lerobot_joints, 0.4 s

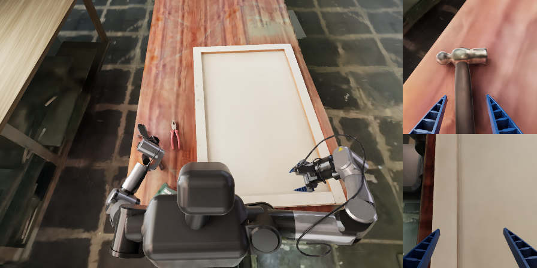R joints 42 -98 -32 -84 49 -84 -23, 228 -461 145, -1 48 -88, 100 3 0, 86. L joints -29 29 -19 -97 -179 -81 -146, 517 303 19, 60 32 -74, 48 -88 0, 50. Camera -110 -23 1200, 50 0 -87, -1 -100 -1
{"right_j1.pos": 42.3, "right_j2.pos": -98.1, "right_j3.pos": -31.7, "right_j4.pos": -83.7, "right_j5.pos": 49.1, "right_j6.pos": -83.6, "right_j7.pos": -23.3, "right_grip.pos": 85, "left_j1.pos": -29.4, "left_j2.pos": 29.0, "left_j3.pos": -18.7, "left_j4.pos": -96.5, "left_j5.pos": -179.5, "left_j6.pos": -80.6, "left_j7.pos": -146.3, "left_grip.pos": 50}

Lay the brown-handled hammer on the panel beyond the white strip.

{"right_j1.pos": 42.3, "right_j2.pos": -98.1, "right_j3.pos": -31.7, "right_j4.pos": -83.7, "right_j5.pos": 49.1, "right_j6.pos": -83.6, "right_j7.pos": -23.3, "right_grip.pos": 85, "left_j1.pos": -29.4, "left_j2.pos": 30.0, "left_j3.pos": -20.4, "left_j4.pos": -96.1, "left_j5.pos": -179.5, "left_j6.pos": -80.0, "left_j7.pos": -148.0, "left_grip.pos": 9}
